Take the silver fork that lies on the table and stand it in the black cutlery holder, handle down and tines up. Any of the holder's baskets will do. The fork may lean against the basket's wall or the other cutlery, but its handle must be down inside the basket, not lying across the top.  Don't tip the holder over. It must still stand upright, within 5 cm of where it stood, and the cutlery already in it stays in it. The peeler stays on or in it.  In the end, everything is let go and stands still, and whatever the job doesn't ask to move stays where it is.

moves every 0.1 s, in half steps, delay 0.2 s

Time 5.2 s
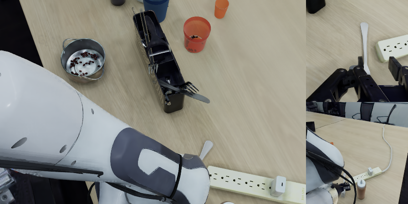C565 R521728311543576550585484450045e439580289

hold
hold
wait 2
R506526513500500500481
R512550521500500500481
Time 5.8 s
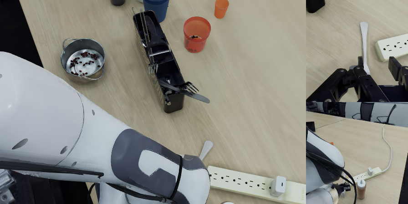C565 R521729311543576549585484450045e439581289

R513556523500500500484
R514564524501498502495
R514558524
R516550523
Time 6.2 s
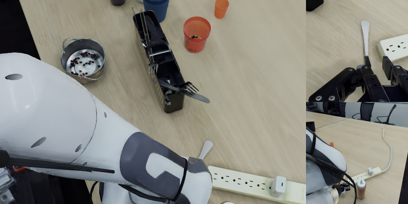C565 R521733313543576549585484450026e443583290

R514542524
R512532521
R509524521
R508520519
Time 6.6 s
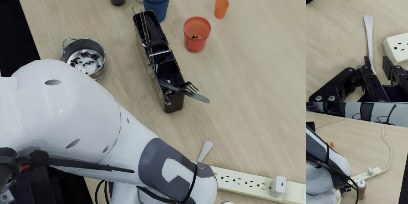C565 R523741315542576549585485450026e450588292

R507518517
R506518516
R504512514
R504510514
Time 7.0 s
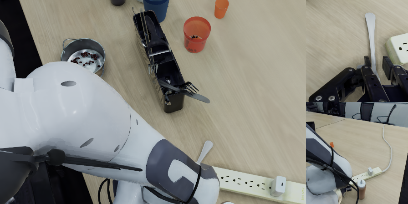C565 R524744316542576549585485450026e453591293

R503508512
R501508512
R499508510
R498508511
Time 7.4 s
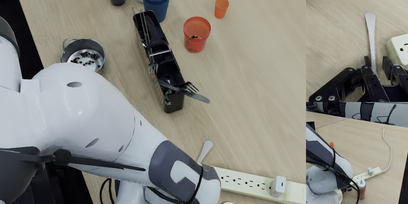C565 R525745317543576549585484450026e454592293

R497508509
R496508508
R495508503
R496508501
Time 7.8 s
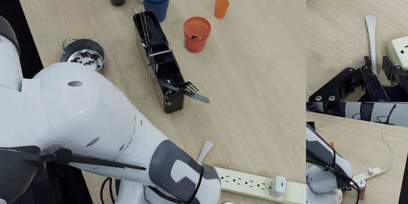C565 R525745318543575550585484450026e454592293

R496508501
R494508499
R496508498
R496508498
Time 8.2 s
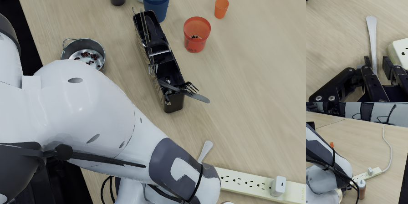C565 R525745318543575550585484450026e454592294

R496508498
R496508498
R496508498
R496508498
R496508498498500501474
R496508498498500501474
R496508498498500501477
R497506495498502501488
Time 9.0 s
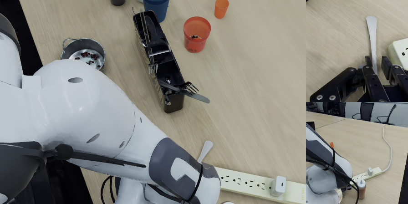C565 R525746319543575550585484451017e454592294

R497506492498502501492
R497506492498502501493
R497506492498500501493
R497506492
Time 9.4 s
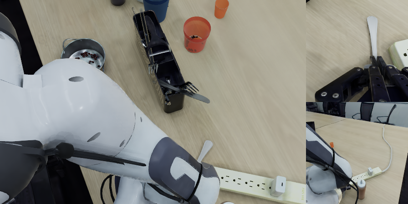C565 R525746319543575550585484450007e454592295

R497506492
R497506492
R497506492
R493480490493496504493
R489456488489492509493
R482412488478486517493
R478372493471482522493
R487372502477488516493
R484362513477490513493
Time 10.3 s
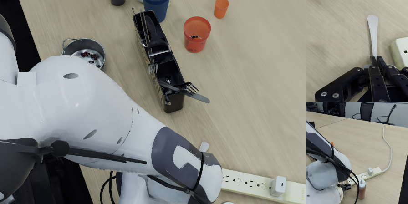C565 R523744317535580548589487457007e452591295

R478388507484494508493
R472394504481492511493
R472406502482494509493
R473402506479492512493
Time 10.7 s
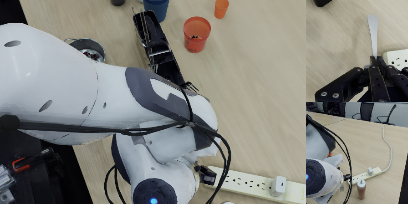C565 R523730320525588541594489467007e441583295

R477410506481494508493
R476402514479492509493
R473414511484494508493
R470404520479492512493
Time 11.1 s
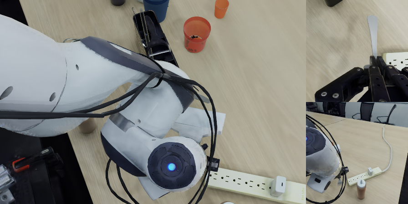C565 R522722321516593532596492475007e434578294

R467392527471488514493
R469384537465484516493
R476376547461484514493
R483382554458484513493
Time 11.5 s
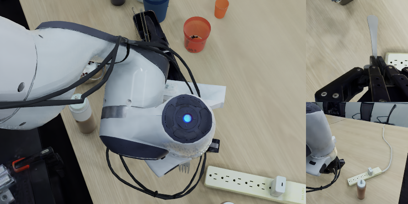C565 R519713325507598520599497484007e427575293

R489390555457486512493
R493404562455486508493
R497414567454486507493
R503436551463492503493
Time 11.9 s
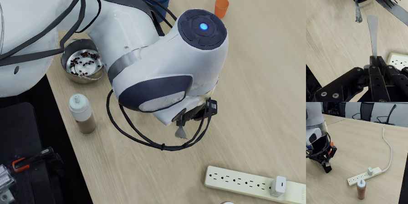C565 R514700335496600500600504497007e422574294

R509450557465492502493
R511456560462492501493
R512458554464494500493
R512462569464494497493
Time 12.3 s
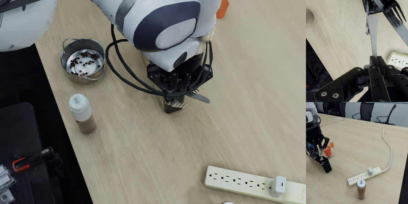C565 R511693345493598481600508505007e425576300

R513464578464494497493
R514466582463494496493
R516472585467496493493
R520476580470496491493
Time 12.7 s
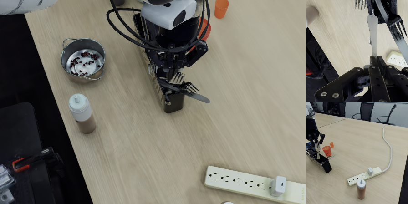C565 R509691356492593464599513509007e430581309

R522478569473498492493
R523474557477500491493
R523472545483502492493
R524468537487502492493
